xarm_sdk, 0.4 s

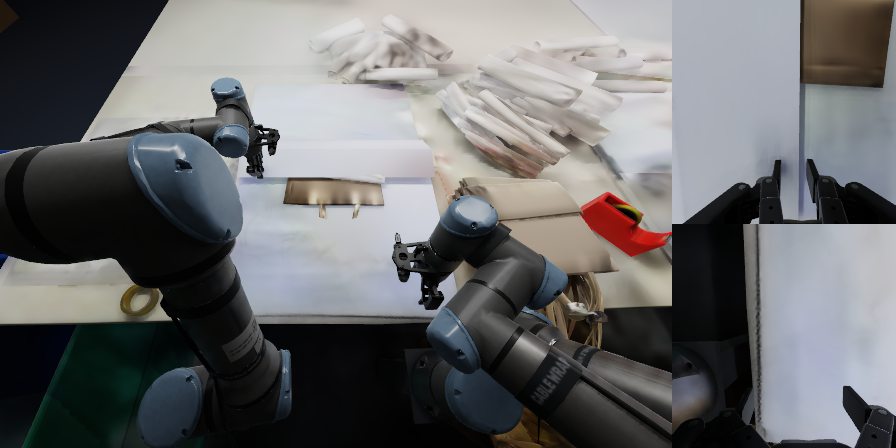R 226 -236 99, -14 0 -99, 99 -2 -14, 88. L 653 238 60, 0 0 -100, -100 2 0, 29. Camera 74 -7 751, 47 -2 -88, -3 -100 1
right.set_servo_cartesian([225.7, -236.4, 98.6, -172.2, 0.2, 88.8])
right.set_gripper_position(850)
left.set_servo_cartesian([653.0, 238.5, 59.7, -180.0, 0.2, -91.3])
left.set_gripper_position(283)

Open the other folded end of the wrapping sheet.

right.set_servo_cartesian([225.8, -236.3, 98.7, -172.3, 0.2, 88.8])
left.set_servo_cartesian([655.4, 238.4, 54.1, -180.0, 0.1, -91.3])
left.set_gripper_position(292)
